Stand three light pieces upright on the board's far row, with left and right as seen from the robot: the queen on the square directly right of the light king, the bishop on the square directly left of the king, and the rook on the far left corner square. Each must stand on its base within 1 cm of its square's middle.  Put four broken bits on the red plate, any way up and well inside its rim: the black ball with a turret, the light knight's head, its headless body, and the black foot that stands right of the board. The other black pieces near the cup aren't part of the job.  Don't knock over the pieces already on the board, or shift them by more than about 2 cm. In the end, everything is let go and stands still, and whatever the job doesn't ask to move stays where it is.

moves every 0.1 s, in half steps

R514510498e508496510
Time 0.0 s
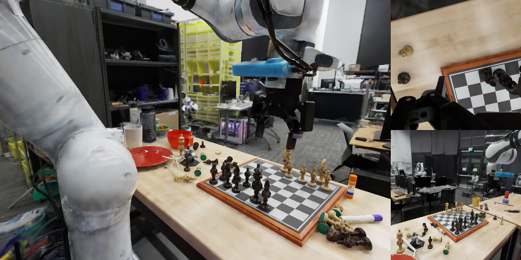C515 R543543362490599496453498588089e439460321

R550534488502504498500e532490532
R602574468504508494500e570482562
R652620436504514492500e616480586
R680662400504518490500e660488596
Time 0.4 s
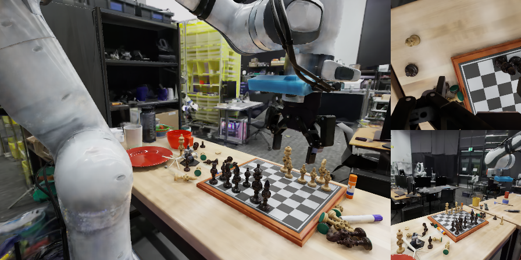C515 R553549359494600498456499590089e444458326

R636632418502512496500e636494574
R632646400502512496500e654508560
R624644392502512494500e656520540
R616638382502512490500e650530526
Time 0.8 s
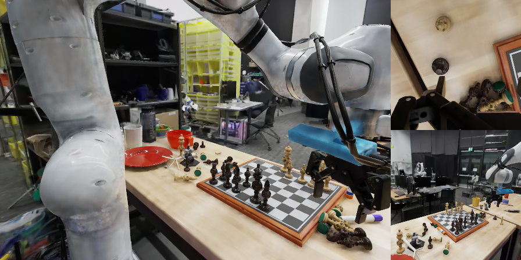C515 R574575341498600500465500594089e466458336

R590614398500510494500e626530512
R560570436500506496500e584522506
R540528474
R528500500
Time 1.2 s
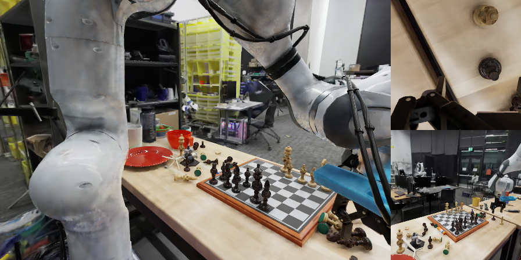C515 R581588330498600498469501595089e480461337

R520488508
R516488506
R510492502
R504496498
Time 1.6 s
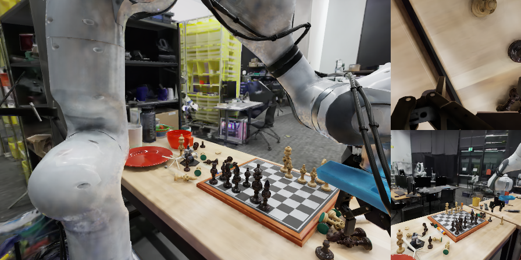C515 R583586331500600499468501595089e480462337

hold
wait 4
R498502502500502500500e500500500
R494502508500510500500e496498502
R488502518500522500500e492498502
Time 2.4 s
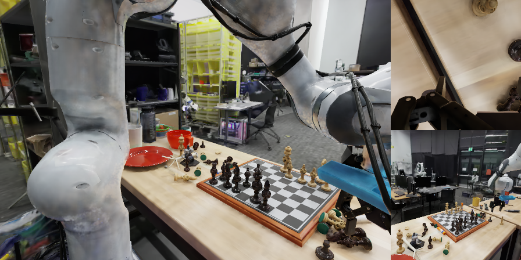C515 R583586331500600500469500595089e480462337

R480502530500538500500e484496504
R472500542500550500500e478492504
R464500550500560500500e470490504
R458496554498566500500e462488504
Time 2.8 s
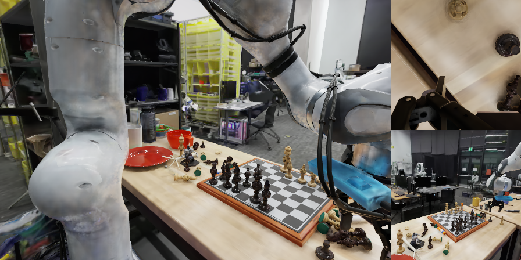C515 R581587336499600500492499600089e479461338

R454496552498568498500e456488502
R454494548498568498500e454488502
R454494542496564498500e456488500
R456496534496558498500e458488500
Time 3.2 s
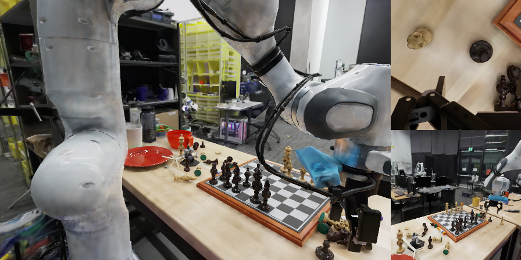C515 R577587343498600501520499598089e476460339

R462496526496546498500e462490498
R470496516496534496500e468492498
R478496506494522496500e474494498
R484498500494512496500
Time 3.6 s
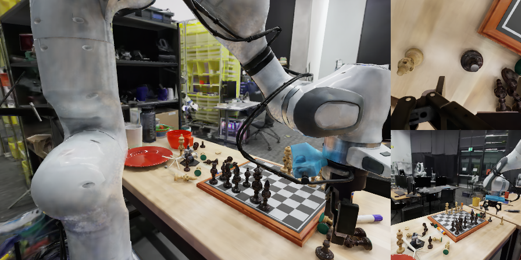C515 R574586347499600502538499593089e473460339

R486498498494508498500
R488498496496506498500
R488498496496504498500
R490498496
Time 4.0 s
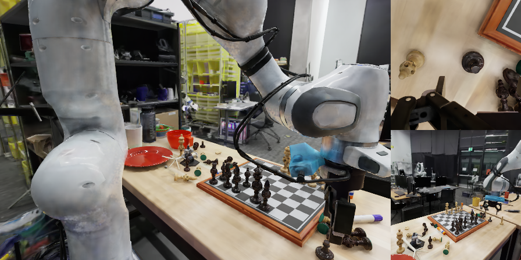C515 R573587347499600501540500592089e472459339

R492498498
R494498500
hold
hold
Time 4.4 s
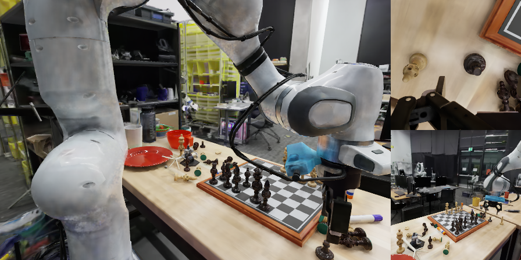C515 R572586346500600500541500591089e471459338

hold
hold
hold
hold
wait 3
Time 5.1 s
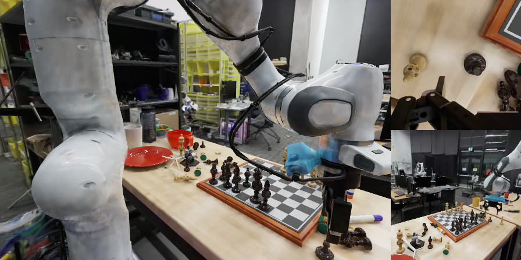C515 R572586346500600500541500591089e471459338

hold
R502510500500500500460
R502518500500500500460
R502536500500500500460
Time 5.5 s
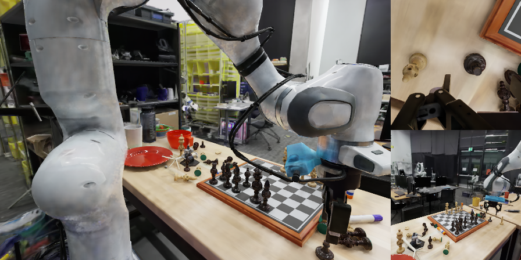C515 R572586346500600500541500591076e471459338

R502552500500500500460
R500558502500500502469
R500556502500500502479
R502544502500500502488
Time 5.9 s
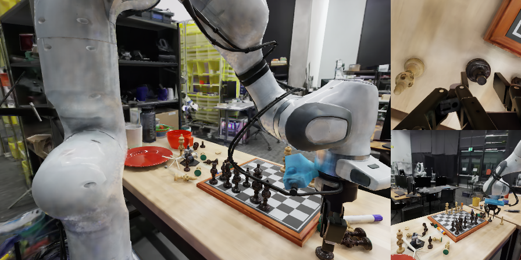C515 R572594346500600499541501591037e475460339

R502532502
R502518502
R502508502
R502504502
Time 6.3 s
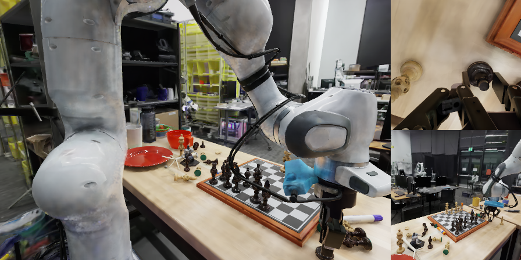C515 R572596346500600499540501591036e478461340

R502502502
R502504502502500500464
R502504502502500500464
R502504502502500500467
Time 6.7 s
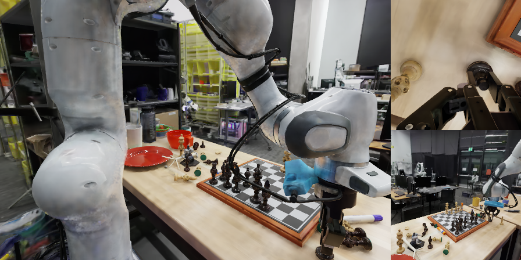C515 R572597346500600499541501591019e478461340

R500504502502500500477
R500504502502500500486
R500504502502500500486
R500498502502498500486
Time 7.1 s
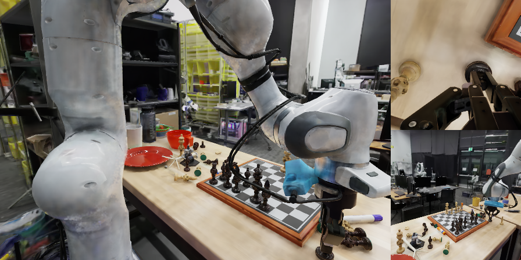C515 R572597346500600500541500591014e478461340

R500494500
R500474500
R500454500
R500428500500494500490
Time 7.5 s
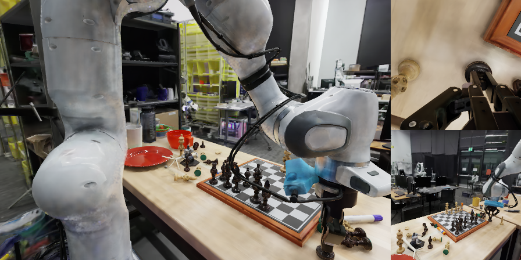C515 R573595347501600500541500591014e477461340

R496406498500490502490
R492408498498488504490
R490418496498488504490
R488444492498490504490
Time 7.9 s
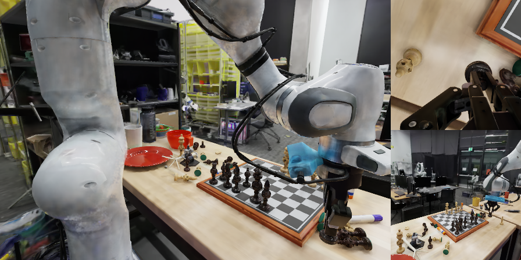C515 R573585348501600501536498593014e471459339

R488466490496494504490
R490478490496496504490
R490484490496496504490
R490484490496498504490
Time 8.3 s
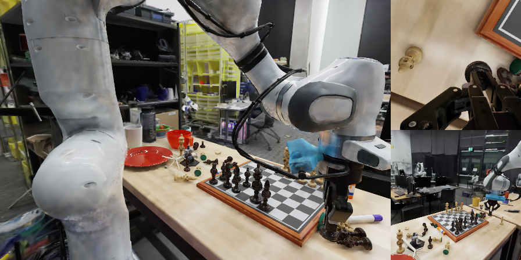C515 R573584348501600501535498594014e470459338

R490484490496498504490
R494484490
R496486492
R498490494
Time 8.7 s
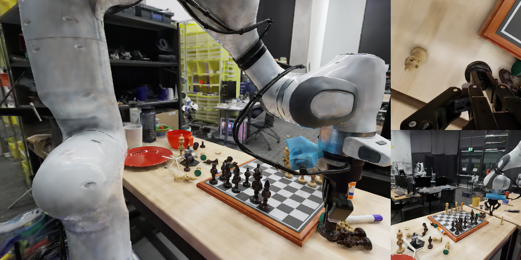C515 R572582347500600500534500594014e469459338

R500496496
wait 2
R500504500
R500504502
R500504502
R500504502
R500504502
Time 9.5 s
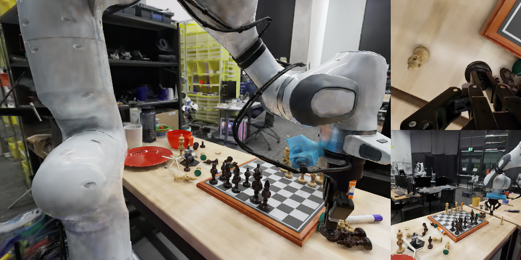C515 R572581346500600500534500594014e468458338

R500504502
R500504502
R502504512500498500490e504500502
R504500542500490500490e506502508
R506496588498480500490e510502514
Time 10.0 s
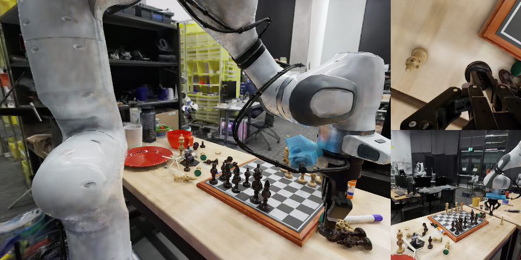C515 R572582348500600500533500595014e468459339

R504490646498466500490e514504524
R496484702498456500490e520506534
R477480750498446500490e522508542
R449478788498438500490e522510552
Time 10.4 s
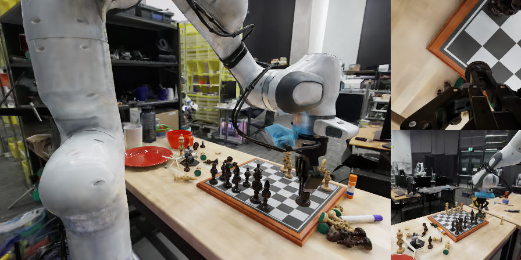C515 R570580372500600499515501599014e469459342

R458484710498454502490e518508540
R432484724498448502490e516510544
R395482744498440502490e512512552
R416486692498452502490e512510542
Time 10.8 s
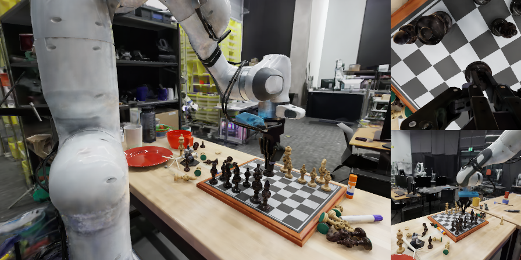C515 R559577408501600498487502599014e470460349

R367482728498444502490e502512554
R319478742498436500490e492514562
R356482686500450500490e494512550
R304478702500444500490e484512558
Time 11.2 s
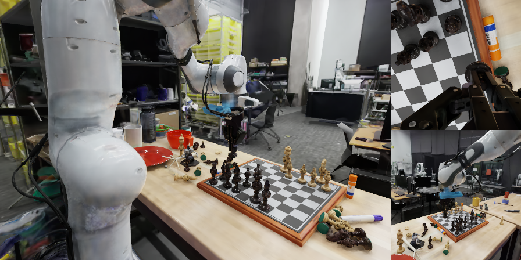C515 R532574446502600498456502590014e468461356

R262476697500436502490e474514562
R318480648498452502490e482512550
R276478646498446502490e472514554
R250478629500442502490e466516554
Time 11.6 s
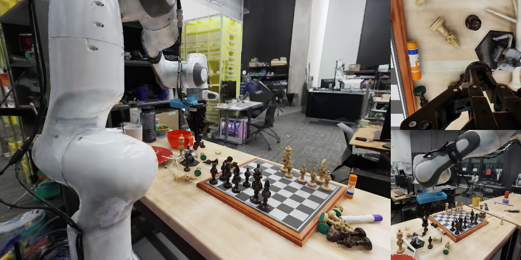C515 R498570470502600499433502574014e463462363

R308484596500456502490e474514542
R276482586500452502490e466514542
R266480567500452502490e462514540
R250478555500450502490e458514538
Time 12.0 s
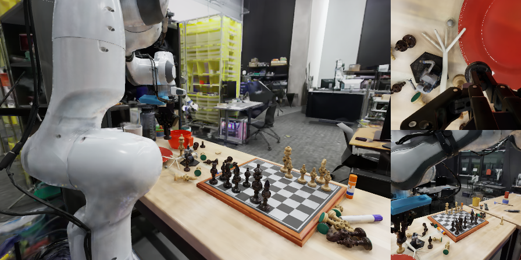C515 R462568481501600500416501555014e458464367

R256478539500452502490e456514534
R300482524500462502490e462512528
R370488516500474500490e476510522
R438494512498486500490e488508518
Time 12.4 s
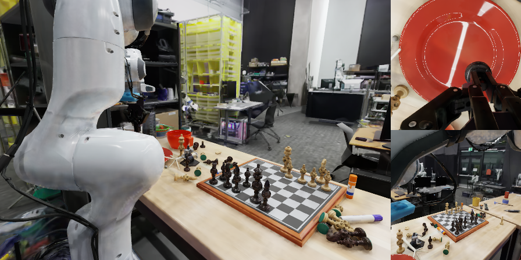C515 R432565484501600501408500538014e452465370

R480498512498494500490
R498500512
R500502510
R500500508
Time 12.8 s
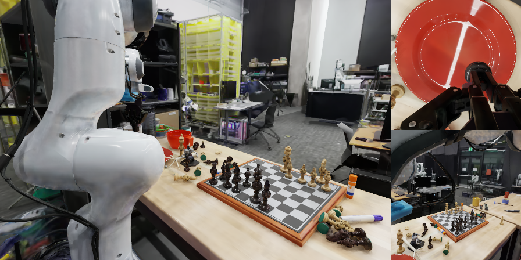C515 R431565484501600500407501537014e452465371

R498500508
R498498506
R496500506
R496500502
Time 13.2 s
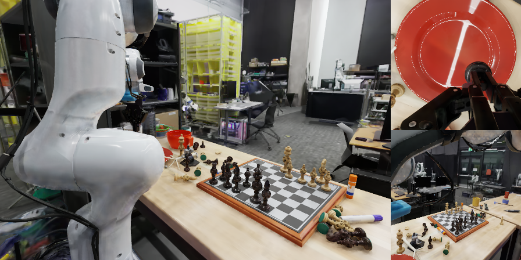C515 R431565485501600500407501538014e452466372

hold
hold
hold
hold
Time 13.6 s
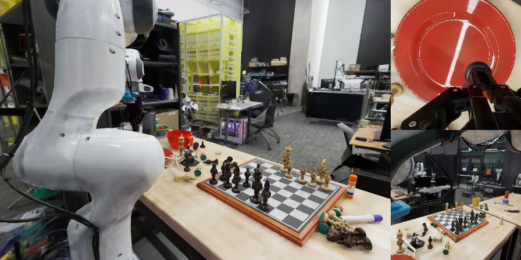C515 R430565485501600500407501537014e452466372

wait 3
R500508500
R500516500
R498540502
R498562504
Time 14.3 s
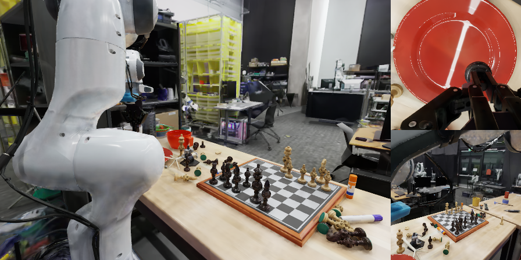C515 R430567485501600499407501536014e452466373

R496584508
R496596510
R498600510
R498598510
